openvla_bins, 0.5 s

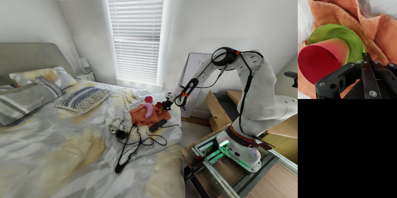R 164 125 1000, -43 69 58, 57 71 -42, 3. Camera 693, 3 -83 -56

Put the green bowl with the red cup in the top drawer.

146 76 102 138 140 108 0
